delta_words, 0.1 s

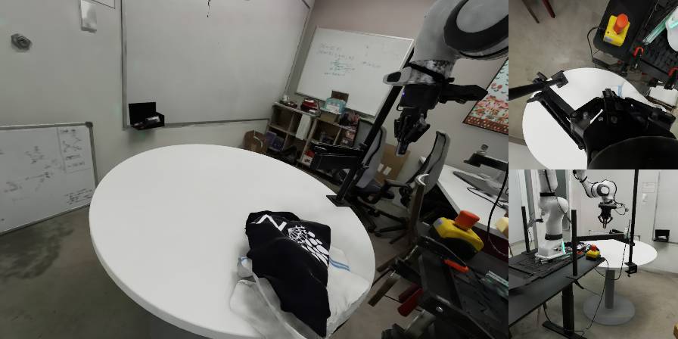R 432 85 525, 16 98 -10, -19 -7 -98, 3. Camera 274, 11 41 91, 97 -26 0

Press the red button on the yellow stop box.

R right 65 near 41 cw 12 tipright 2 close 3
